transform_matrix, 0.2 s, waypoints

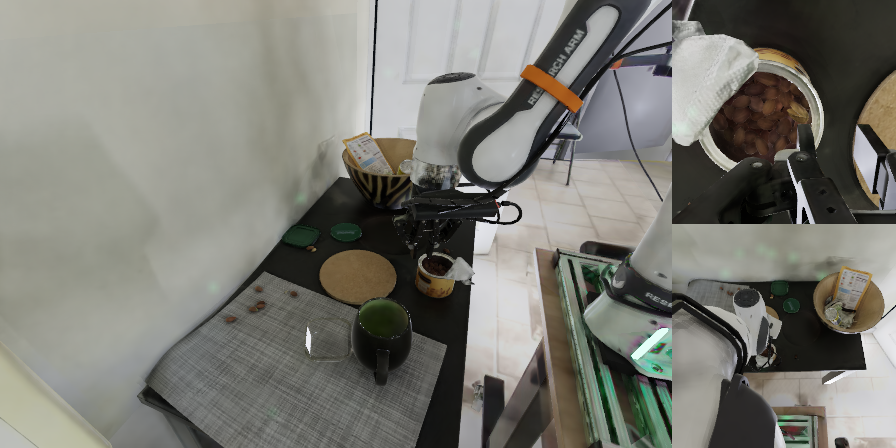R 385 0 102, 1 0 -100, 89 45 1, 30. Camera 320 563 540, 35 -75 -56, -91 -41 -2
matrix: -0.455 0.891 0.007 0.385 0.891 0.455 0.005 0.000 0.001 0.009 -1.000 0.102; gripper: 0.030

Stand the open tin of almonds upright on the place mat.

matrix: -0.461 0.887 0.001 0.384 0.887 0.461 -0.003 -0.002 -0.003 0.000 -1.000 0.072
